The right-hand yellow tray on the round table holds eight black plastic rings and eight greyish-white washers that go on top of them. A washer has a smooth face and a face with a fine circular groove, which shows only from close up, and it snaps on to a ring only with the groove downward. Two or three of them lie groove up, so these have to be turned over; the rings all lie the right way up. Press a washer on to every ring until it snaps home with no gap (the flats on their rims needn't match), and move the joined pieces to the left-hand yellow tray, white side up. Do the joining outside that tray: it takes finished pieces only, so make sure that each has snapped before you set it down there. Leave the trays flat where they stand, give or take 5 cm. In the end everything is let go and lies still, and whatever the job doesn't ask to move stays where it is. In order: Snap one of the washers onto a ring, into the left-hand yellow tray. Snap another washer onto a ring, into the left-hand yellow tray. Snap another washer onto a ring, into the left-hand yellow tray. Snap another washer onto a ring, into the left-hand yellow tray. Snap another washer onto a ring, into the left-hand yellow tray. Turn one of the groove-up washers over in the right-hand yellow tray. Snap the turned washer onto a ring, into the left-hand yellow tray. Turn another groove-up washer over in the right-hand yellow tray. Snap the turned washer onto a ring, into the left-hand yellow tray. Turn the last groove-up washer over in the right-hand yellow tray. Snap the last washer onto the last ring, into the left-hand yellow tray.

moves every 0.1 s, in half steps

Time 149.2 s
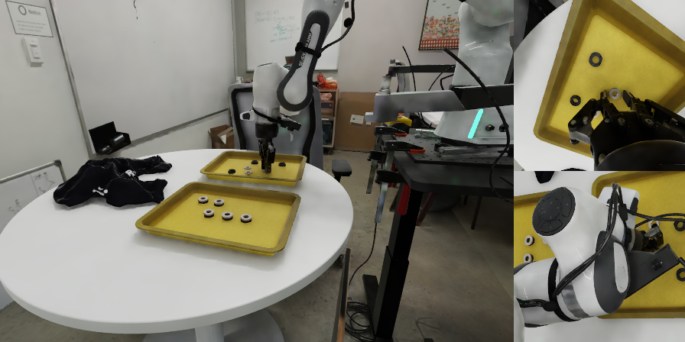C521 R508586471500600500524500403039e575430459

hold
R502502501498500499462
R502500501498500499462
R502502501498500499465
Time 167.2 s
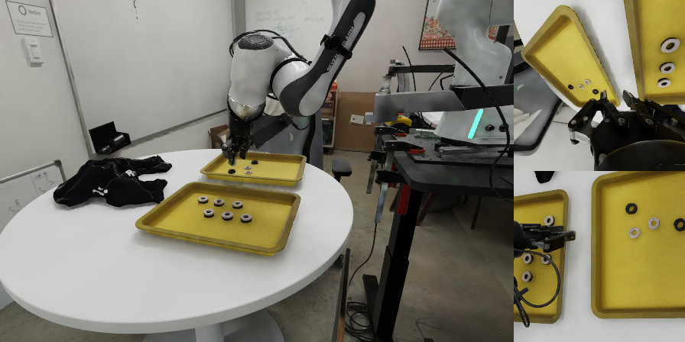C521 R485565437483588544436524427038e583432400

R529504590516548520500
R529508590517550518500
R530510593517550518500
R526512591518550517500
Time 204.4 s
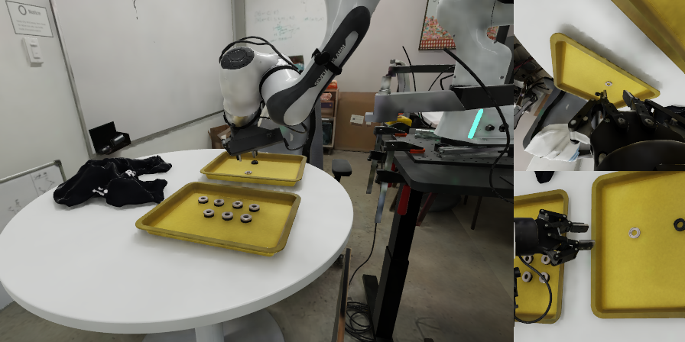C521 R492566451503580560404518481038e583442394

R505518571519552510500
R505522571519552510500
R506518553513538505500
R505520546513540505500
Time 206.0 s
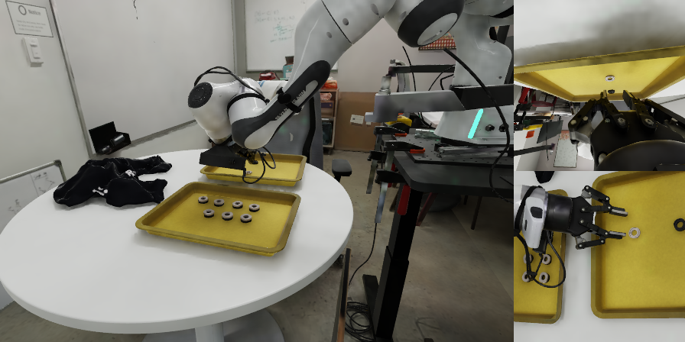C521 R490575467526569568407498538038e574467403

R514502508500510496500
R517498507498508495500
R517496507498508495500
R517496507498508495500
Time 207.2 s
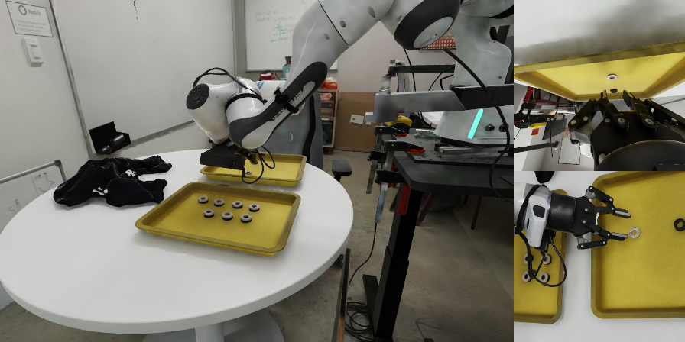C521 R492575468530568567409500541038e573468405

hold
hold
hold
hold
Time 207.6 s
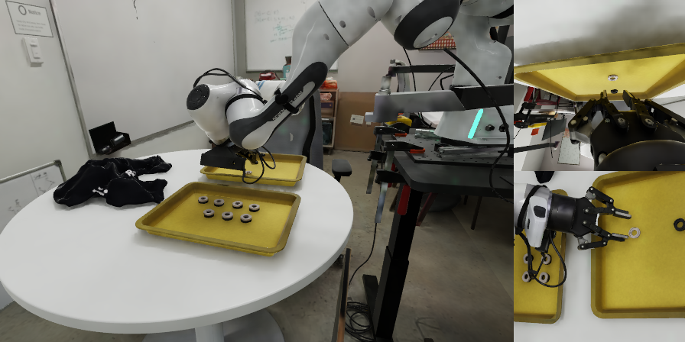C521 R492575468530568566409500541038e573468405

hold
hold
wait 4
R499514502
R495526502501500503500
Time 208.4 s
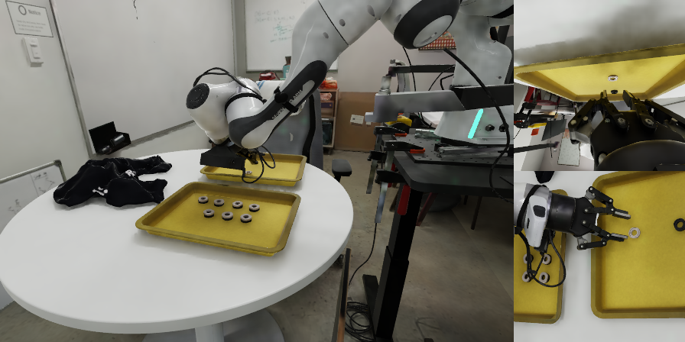C521 R492576468531569566409501541038e573468405

R494528503
R491532504
R487534507
R487536507504500505500e491530525
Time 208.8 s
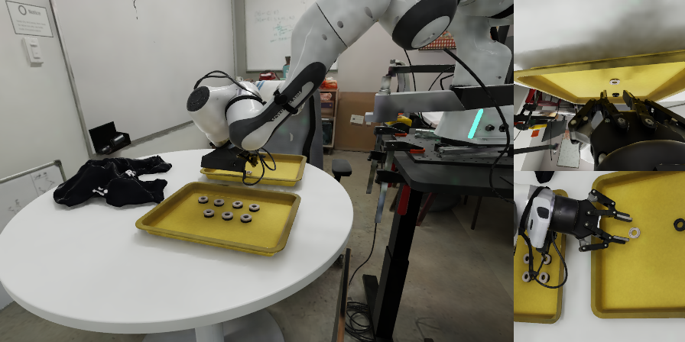C521 R493578467531570564409502542038e573468406

R487532507505500503500e491526525
R489530508507498504500
R491526509507498504500
R493522510507498504500
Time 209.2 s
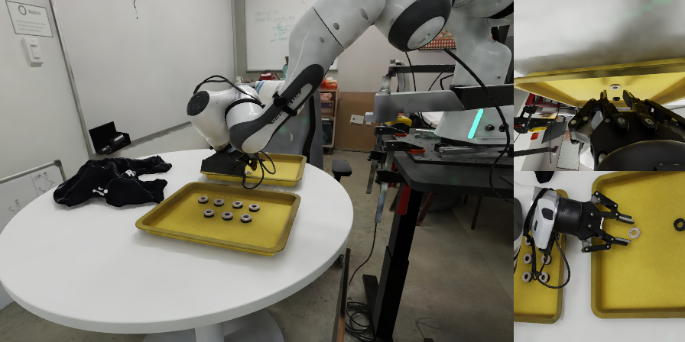C521 R493581467532571563409503542038e572469408

R493522510509498505500
R493522510510498503500
R492522511510498503500e496518516
R492520511510498503500e495516518
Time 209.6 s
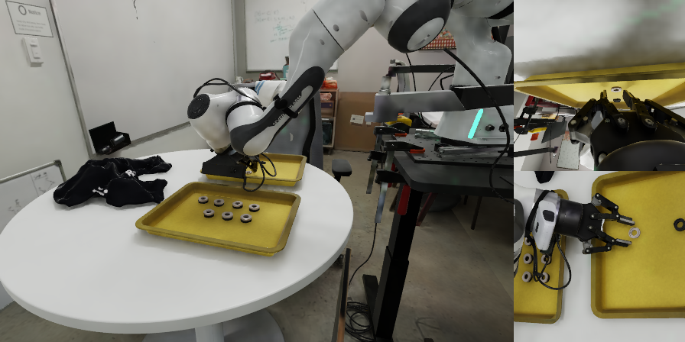C521 R493583467532570564409503542038e571470409

R492516511507498504500
R492510511507500504500
R491506509506500506500
R492504507507500504500
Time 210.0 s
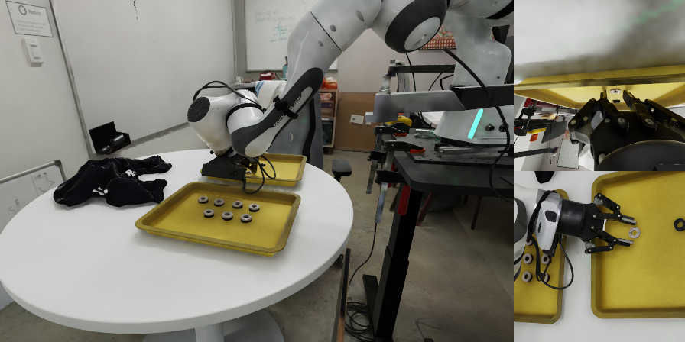C521 R493584467531570564409502542038e571470411

R494506506505498503500
R497508505
R497508505
R497506505
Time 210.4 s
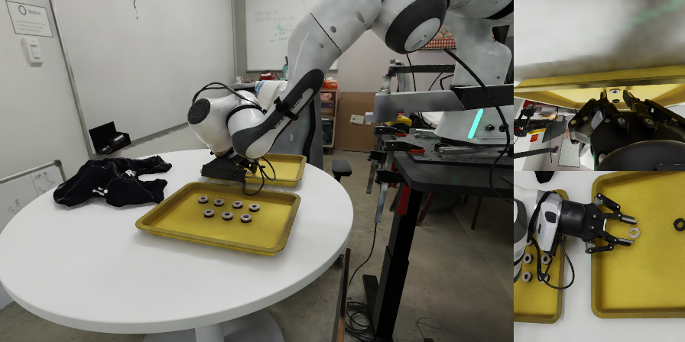C521 R493584468531569566409501542038e571471411

R495504504
R496502503
R496502503
R496502503
hold
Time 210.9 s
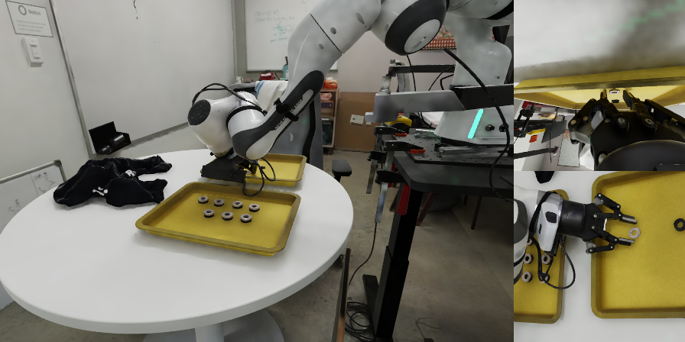C521 R492584468530569566409501541038e571471411

hold
hold
hold
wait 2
R502500501500500500462
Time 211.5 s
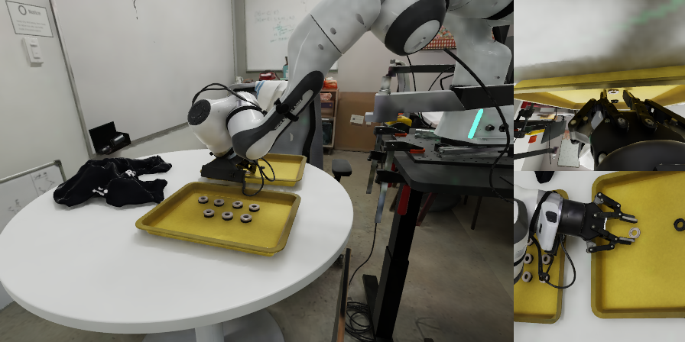C521 R492584468530569566409500541037e571472411

R502500501500500500462
R503500499500500500465
R503502499500500500475
R504486500500500500478
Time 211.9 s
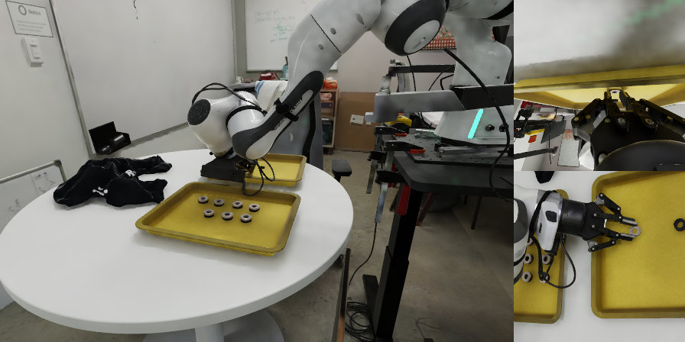C521 R492584468530569566409500541023e571471411

R505470503500500500478
R518450526495490488478e499434493
R532430546490478476490e499406493
R542432554484470466490
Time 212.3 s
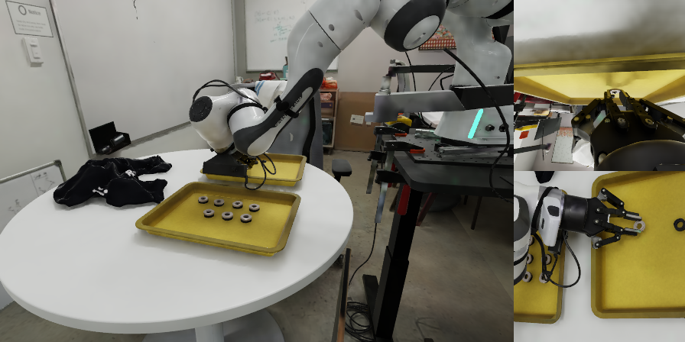C521 R491580474528567569406504534023e571469411

R549444549478468461490
R546462524467446439490
R538476502457426418490
R530482486451410404490
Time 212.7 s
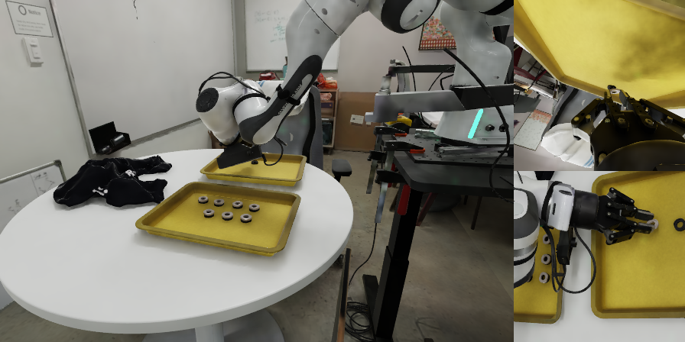C521 R494577481529567569405530511023e570462413

R522482480449402400490
R518480483448400398490
R517478484449400396490
R518478487449398396490
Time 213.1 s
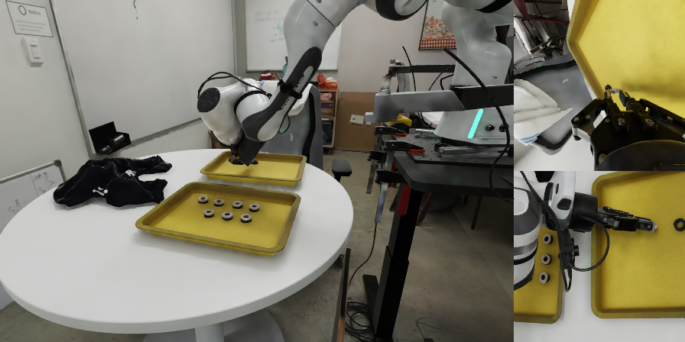C521 R495577480528567568448571452023e568457419

R518476487450398394490
R520476488450398394490
R521474491451398392490
R523470492453398393490
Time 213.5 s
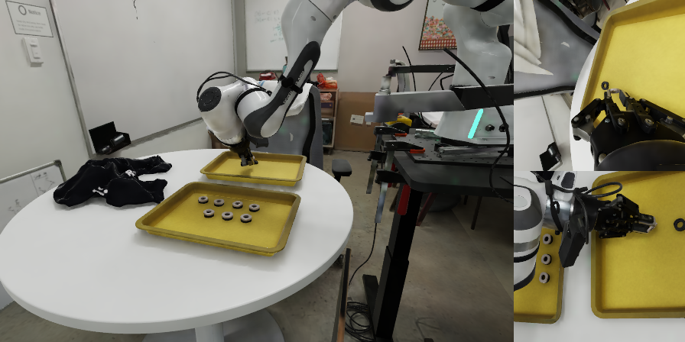C521 R494578479528569567521564426023e567455425

R523468492454398394490
R520468492454398394490
R520468492455398392490
R521472495472424412490
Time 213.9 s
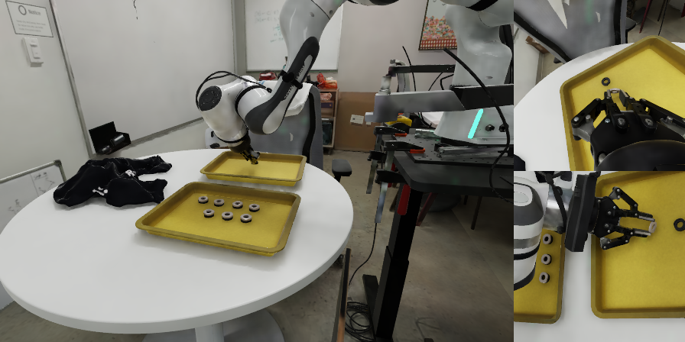C521 R495578479528569566580521444023e567453430

R518476496490450434490
R514482496511474454490
R507490495522486467490
R502502496528494477490
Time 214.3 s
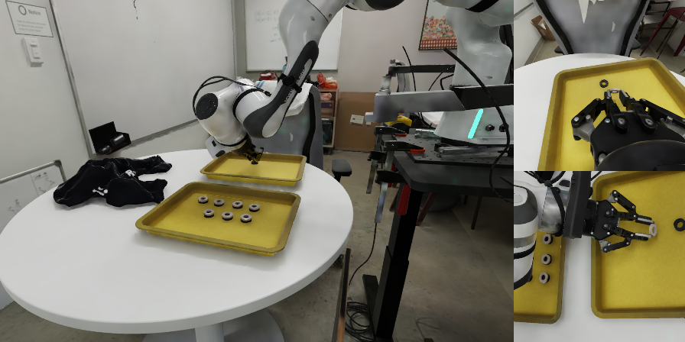C521 R498578479533562571590501457023e566457430

R498510499528496481490
R495512502523498487490
R491510504518498492490
R490500506514498494490
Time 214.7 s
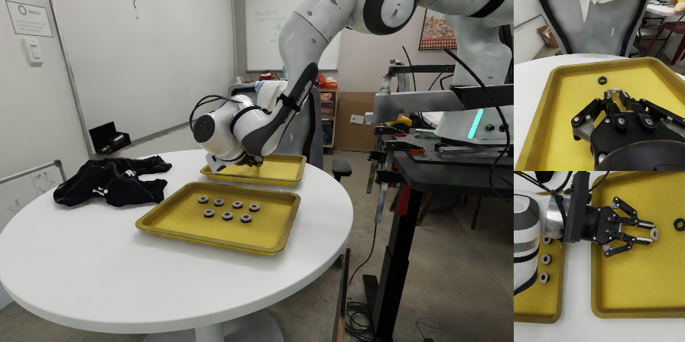C521 R498583478535554577591500458023e566469427

R492494507509498496490
R494492503509500496490
R495490502506500497490
R496494503506500497490
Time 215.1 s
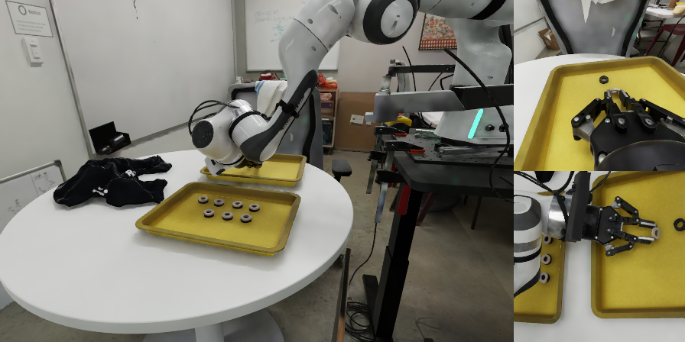C521 R498583479536552578591500458023e567473428

R497498501
R497502501
R497504501
R497504501
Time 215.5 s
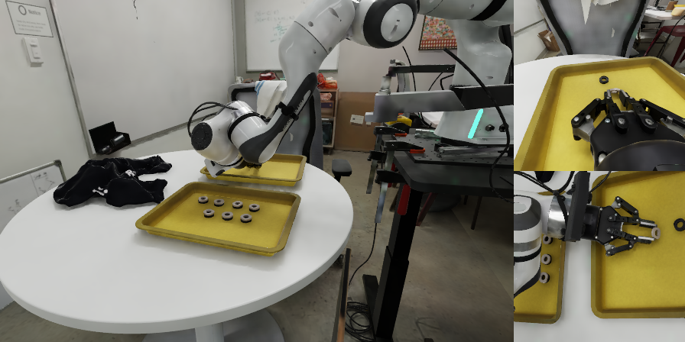C521 R498584479536551578591500458023e567474428

R497504501
R497504501
R497504501
R497504501
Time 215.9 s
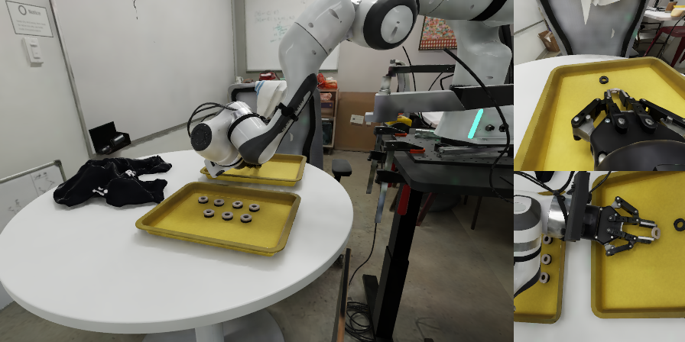C521 R498584479537550578591500458023e567475428

R497504501
R497504501
R497504501
R497502501500498500516
R500502500500500500516
R500500500500500500516
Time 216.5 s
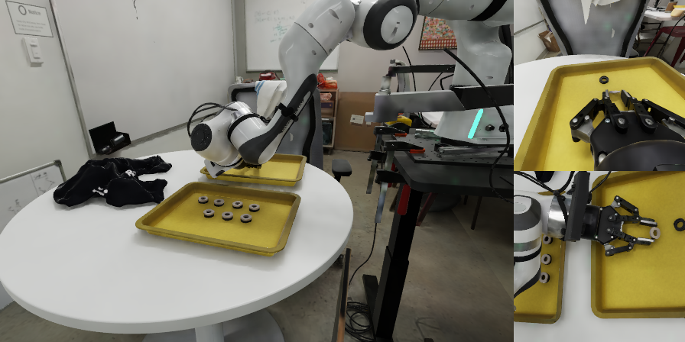C521 R498584479536550578591500458034e567475428

R500500500500500500508
hold
hold
R501492498494504506500
R501488498489510512500
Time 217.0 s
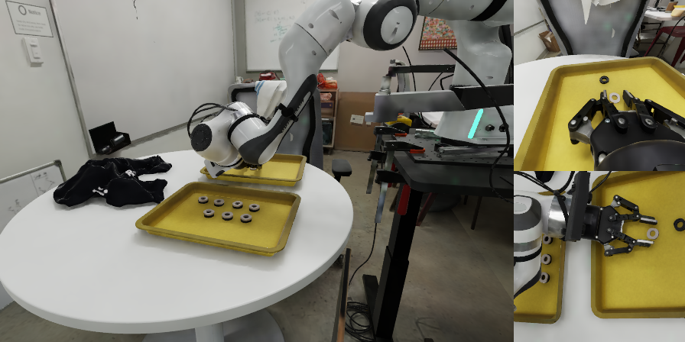C521 R497584479536550578591500458039e567475428

R501482498480518521500
R504474497471526530500
R507470495466530534500
R516466491464534533500
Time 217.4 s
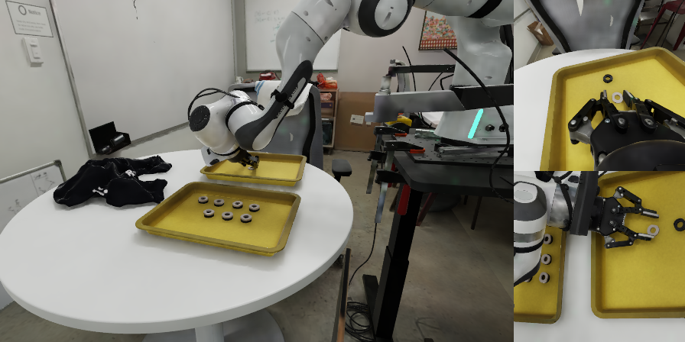C521 R494583480535564568586507450039e566467432

R526466485465536531500
R529468479465536531500
R531472476465534531500
R531474476465534531500
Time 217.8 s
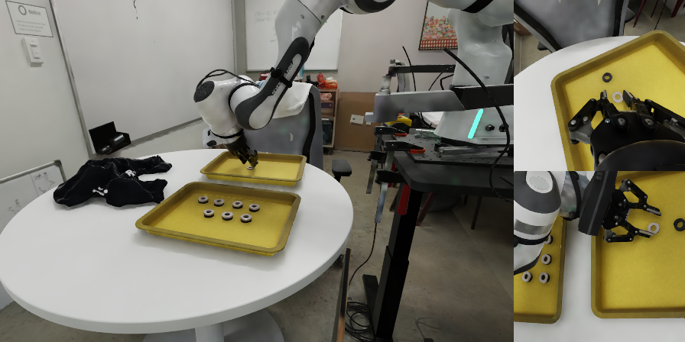C521 R493583481532580551576511436039e566455439

R533474477466534530500
R533474477464534529500
R531474476464532529500
R528474477465532531500
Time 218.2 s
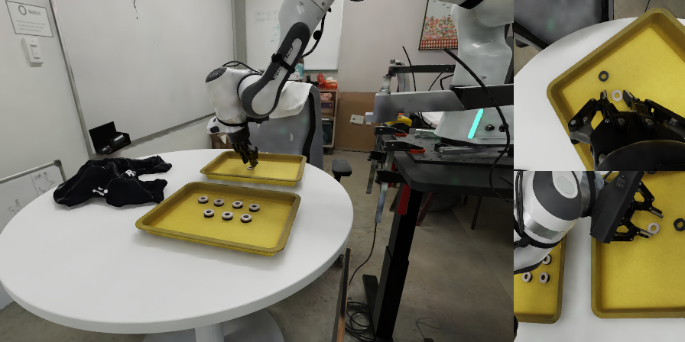C521 R494583480524591533563511423039e568446447

R528474477465532531500
R528472477466532530500
R529472475466532530500
R527470476466532530500
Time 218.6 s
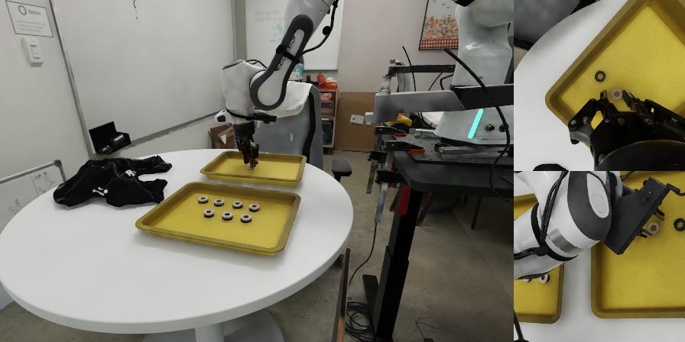C521 R493583480511598514549507413039e571439455

R527470476468528526500
R526470477473524522500
R525472479482514513500
R523472478487506507500
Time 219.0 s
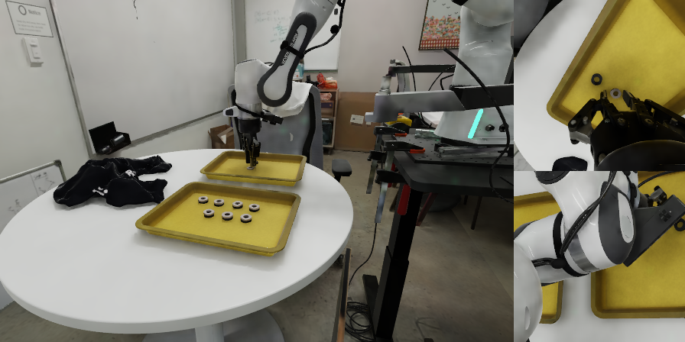C521 R494583479501600502537502407039e574436463

R521474477492502502500
R518474478
R517474482
R517474484
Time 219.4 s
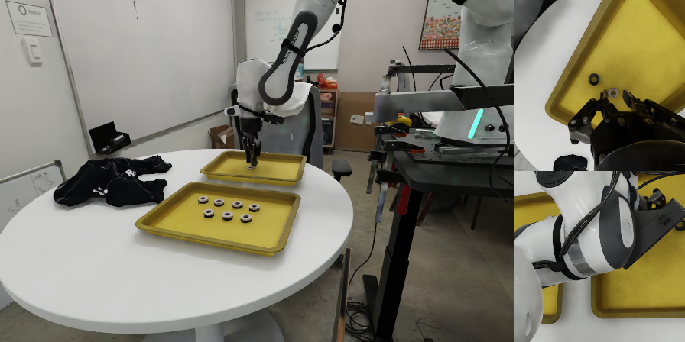C521 R495582478500600500537500407039e575434463

R517478489
R515484492
R511494497
R505500498
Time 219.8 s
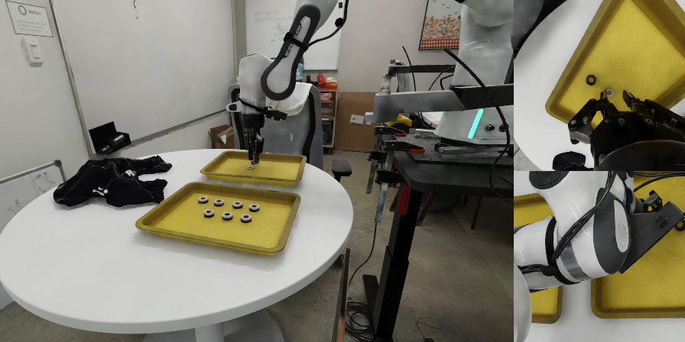C521 R497579477500600499537499407039e576431463

R500504500
R496506500
R495504502
R495504502
R495504502
R495504502
R495504502
R495504502
R495504502
R495504502
R495504502
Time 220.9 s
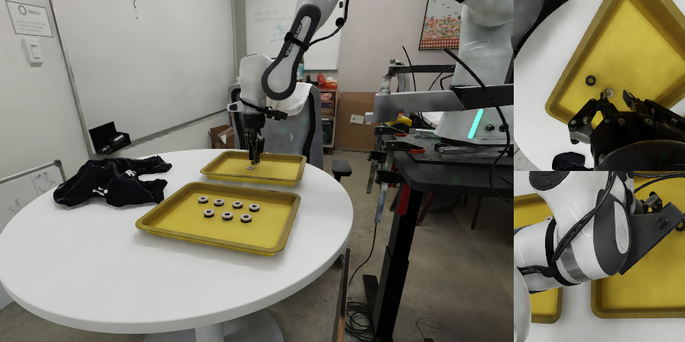C521 R497579476500600499537499407039e576431463

R495506502
R497506501
R497504501
hold
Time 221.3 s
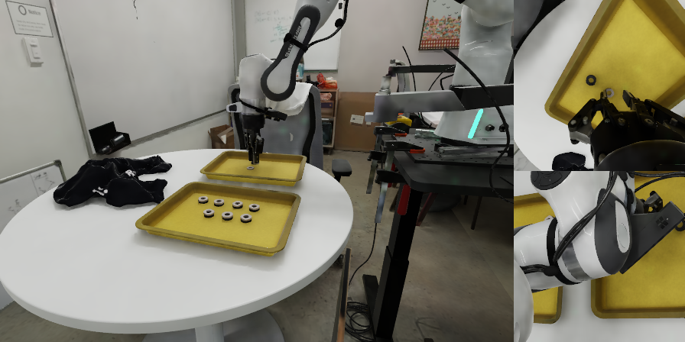C521 R497580477500600499537499407039e576432463

hold
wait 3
R495502502
R486502504
R480506508
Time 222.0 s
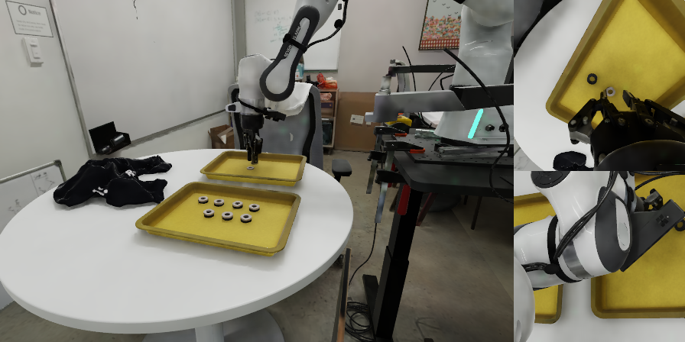C521 R496580477500600499537499407039e576432464

R479510509
R486514506501500498500
R491518504
R496520503
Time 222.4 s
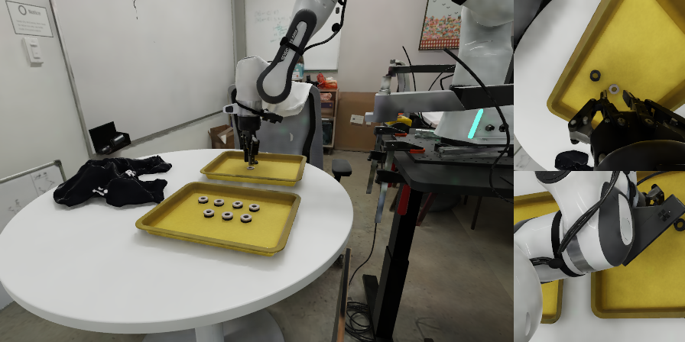C521 R493581478498600499537500407038e575435464

R499520502
R502516501
R504514500
R506514501
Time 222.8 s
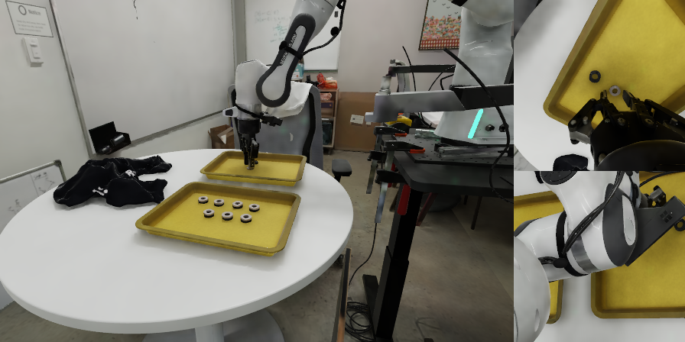C521 R493584478499600499537500407038e574437464

R506512501
R506510501
R504508502
R502506501
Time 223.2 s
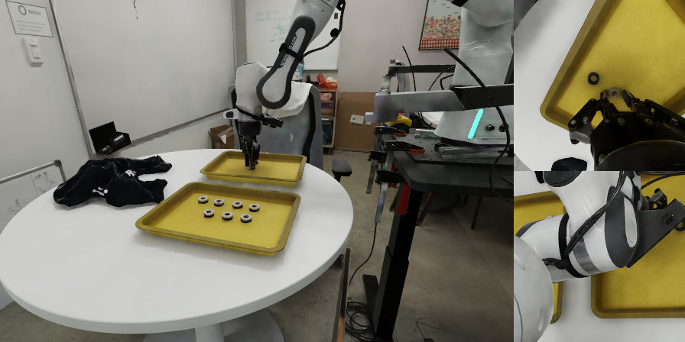C521 R493585478500600499537499407038e574438464

R501504503
hold
hold
hold
R501500503503498499462
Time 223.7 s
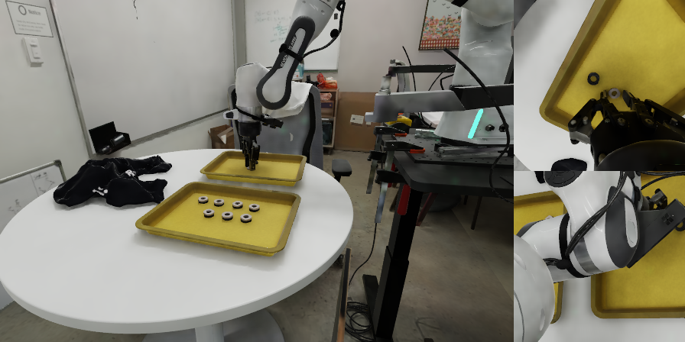C521 R493586478500600499536499407038e574438464

R501500503503498499462
R502500501501498498465
R504502497502498496475
R504486500502498496476
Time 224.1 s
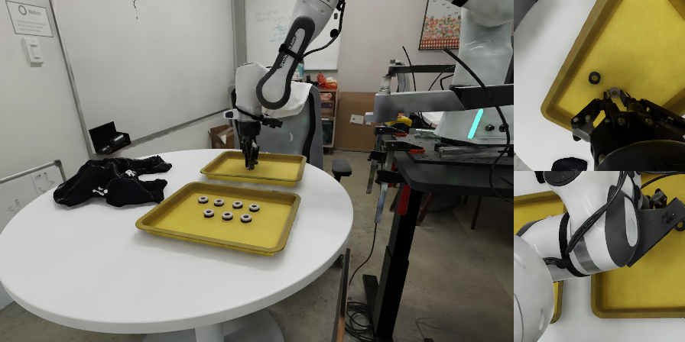C521 R493586478499600499537500407025e574438464

R505470503501500498476
R511444526
R517418552
R525426563
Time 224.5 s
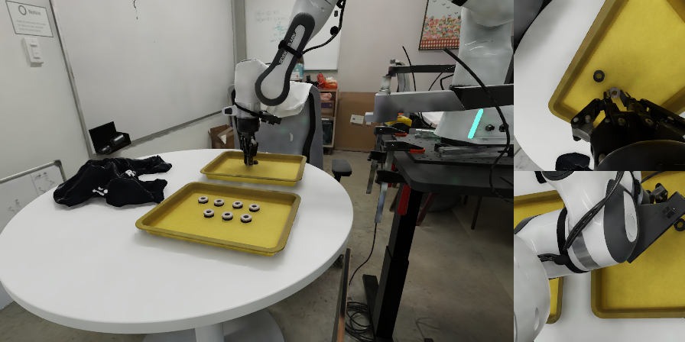C521 R492583480499600500537501407025e574437464

R532444560
R536466547
R534482529
R531488519
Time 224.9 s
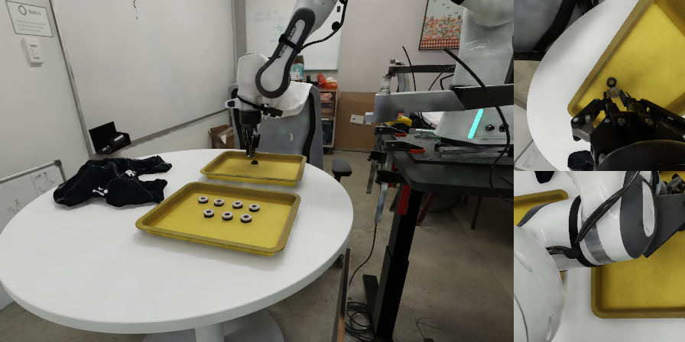C521 R494578490499600501537501407025e577434468

R524486510
R521490507
R518494505
R518500505
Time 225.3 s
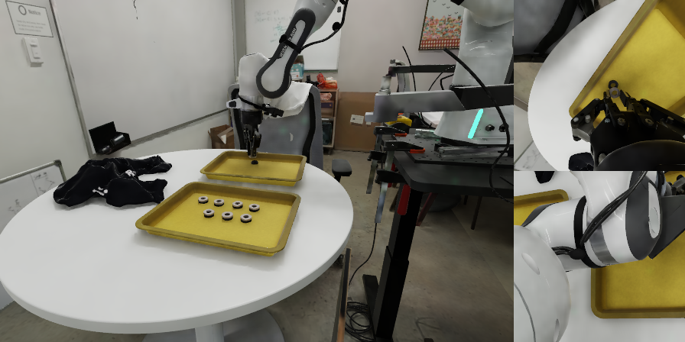C521 R495578491499600501537501407025e577434469

R517504507
R515502506
R513500505
R510496503
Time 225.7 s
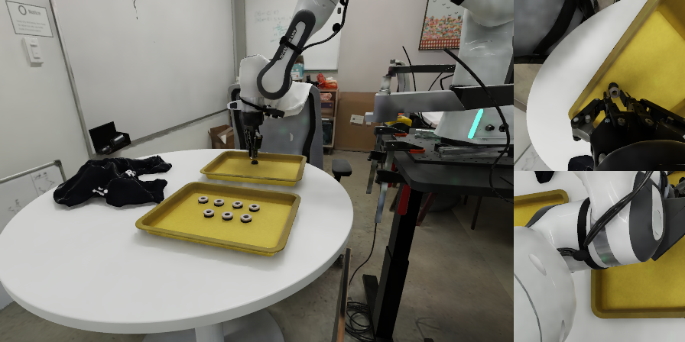C521 R496580492500600500537500407025e577434469

R508494502
R506494501
R505494498
R506494497
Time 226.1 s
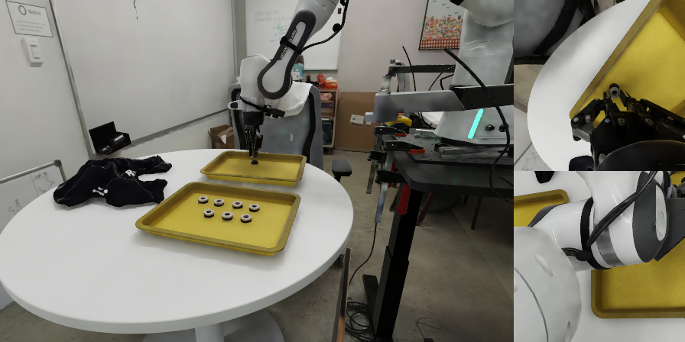C521 R496580492500600500537500407025e577434470

R505494496
R504494497
R504492497
R503492499
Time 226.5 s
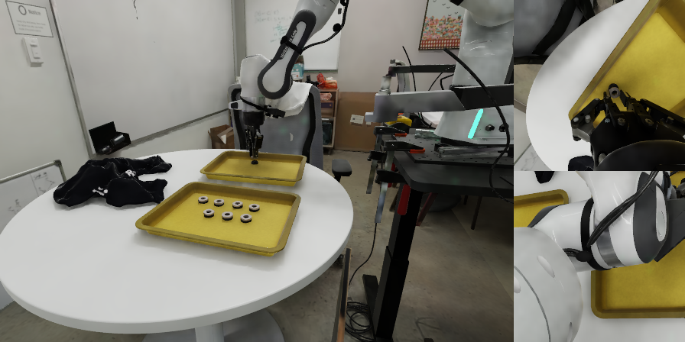C521 R497579492500600499537500407025e578434470

R503494499
R502496501
hold
hold
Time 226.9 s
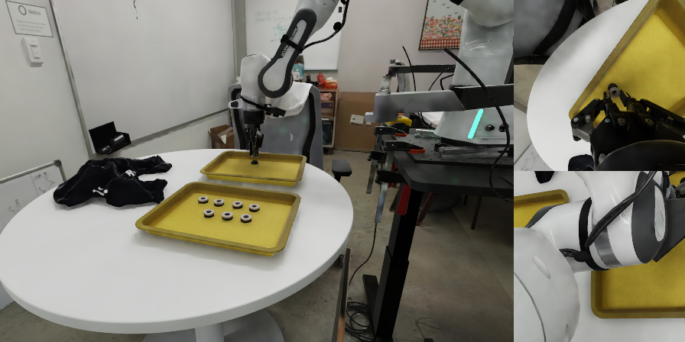C521 R497579492500600499537499407025e578433470

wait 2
R499508502
R499514502
R499516502
R496516503
R495516504
R494516503
R494516503
R494516503
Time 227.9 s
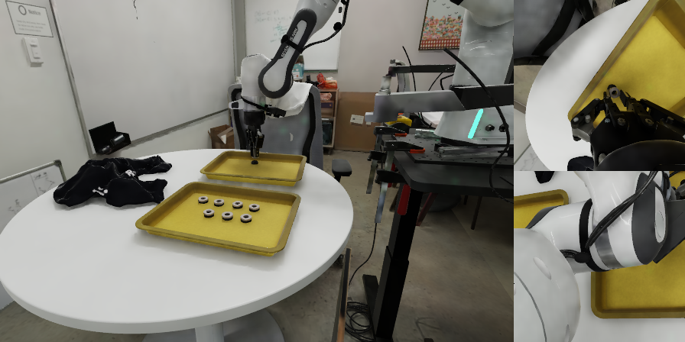C521 R498579491501600499537499407025e578433470

R494514503
R491510504
R490506506
R490504506
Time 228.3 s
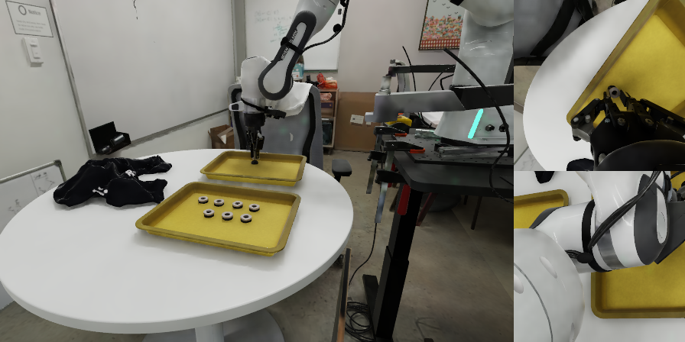C521 R498581492501600499537499407025e577434471

R491502504
R495502502
hold
hold
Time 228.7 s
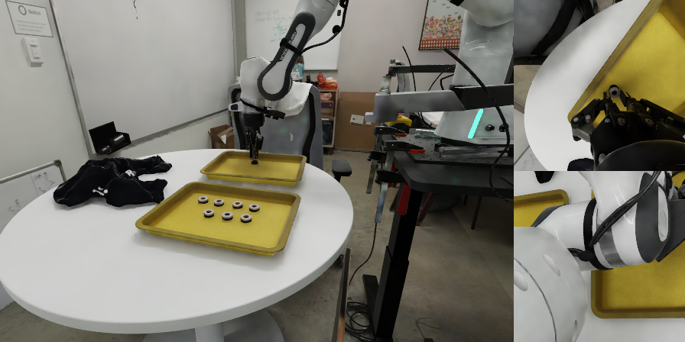C521 R497581492500600499537499407025e577435471

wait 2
R498502499
R497506501
R497512501
R496516500
R495518502
R495520502
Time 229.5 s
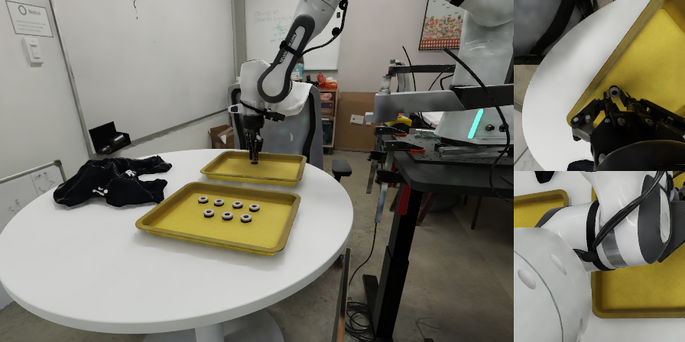C521 R497583492500600499537499407025e577437471

R495520502
R496522503
R497522501
R497526501
R497532501
R497536501
R497542501
R497548501
R496552503
R496558503
R500500500
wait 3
R501486498
R501472498
R499452486
